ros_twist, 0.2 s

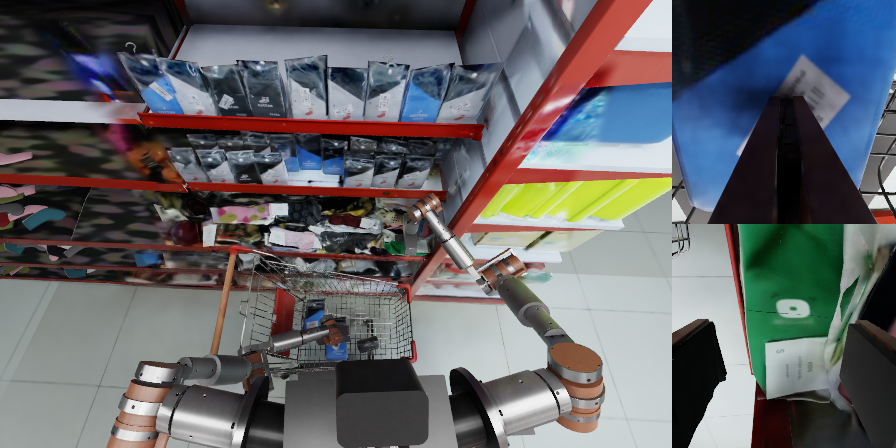R 546 -264 394, 8 -15 -99, 99 -8 9, 50. L 210 47 79, -16 -12 -98, 5 -99 12, 0. Camera 25 55 1538, 48 -2 -88, -4 -100 0

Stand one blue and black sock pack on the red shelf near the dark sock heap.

right_twist: {linear: {x: 0.000, y: 0.000, z: 0.000}, angular: {x: 0.00, y: 0.00, z: 0.00}}
right_gripper: {position: 0.050}
left_twist: {linear: {x: -0.038, y: -0.002, z: 0.005}, angular: {x: 0.00, y: 0.00, z: 0.00}}
left_gripper: {position: 0.000}
